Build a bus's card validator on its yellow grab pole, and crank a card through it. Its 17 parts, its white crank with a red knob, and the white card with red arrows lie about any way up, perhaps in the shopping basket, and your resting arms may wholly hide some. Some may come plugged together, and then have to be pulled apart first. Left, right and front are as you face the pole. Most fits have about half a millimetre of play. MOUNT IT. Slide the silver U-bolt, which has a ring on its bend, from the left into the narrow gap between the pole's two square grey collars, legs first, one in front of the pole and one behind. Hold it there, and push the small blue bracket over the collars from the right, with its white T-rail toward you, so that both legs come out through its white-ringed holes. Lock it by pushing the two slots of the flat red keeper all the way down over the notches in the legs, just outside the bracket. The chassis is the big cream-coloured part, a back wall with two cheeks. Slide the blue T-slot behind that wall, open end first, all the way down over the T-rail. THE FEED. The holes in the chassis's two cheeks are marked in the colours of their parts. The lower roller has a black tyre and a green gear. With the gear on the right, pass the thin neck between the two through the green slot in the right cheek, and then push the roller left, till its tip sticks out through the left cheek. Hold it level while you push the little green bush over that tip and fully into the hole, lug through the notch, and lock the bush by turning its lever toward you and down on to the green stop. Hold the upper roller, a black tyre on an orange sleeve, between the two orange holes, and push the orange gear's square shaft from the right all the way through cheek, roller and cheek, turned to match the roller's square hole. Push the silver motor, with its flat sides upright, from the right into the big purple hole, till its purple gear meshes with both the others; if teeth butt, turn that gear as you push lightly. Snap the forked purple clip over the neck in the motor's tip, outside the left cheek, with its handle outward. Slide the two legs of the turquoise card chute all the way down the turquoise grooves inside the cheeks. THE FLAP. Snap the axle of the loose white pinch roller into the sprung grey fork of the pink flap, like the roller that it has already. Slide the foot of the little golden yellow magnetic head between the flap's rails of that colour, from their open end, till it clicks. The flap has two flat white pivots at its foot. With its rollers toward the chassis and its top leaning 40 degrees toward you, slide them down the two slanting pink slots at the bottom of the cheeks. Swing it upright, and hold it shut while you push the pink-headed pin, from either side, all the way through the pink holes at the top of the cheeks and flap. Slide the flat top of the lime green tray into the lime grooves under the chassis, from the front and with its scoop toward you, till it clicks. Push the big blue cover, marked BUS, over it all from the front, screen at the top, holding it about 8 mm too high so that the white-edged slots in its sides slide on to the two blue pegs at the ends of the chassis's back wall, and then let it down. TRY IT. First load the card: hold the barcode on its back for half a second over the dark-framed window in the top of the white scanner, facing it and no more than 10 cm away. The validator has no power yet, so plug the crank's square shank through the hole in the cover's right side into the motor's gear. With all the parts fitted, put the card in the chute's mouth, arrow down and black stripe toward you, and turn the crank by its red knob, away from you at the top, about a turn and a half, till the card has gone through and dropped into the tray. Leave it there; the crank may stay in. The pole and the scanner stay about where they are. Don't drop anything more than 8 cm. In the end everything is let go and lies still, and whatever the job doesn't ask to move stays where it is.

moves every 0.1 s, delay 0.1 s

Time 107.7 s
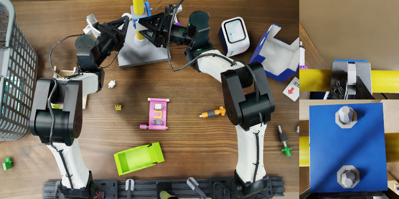C573 R489681369405504529504600497051 L479681376556501583500400502008

R490499496504497504490 L510501498500503500493
R490498496502496504490 L510500498500504500493
R489497496500496502490 L510500497500504500493
R490497497501496501490 L510500498500504500493
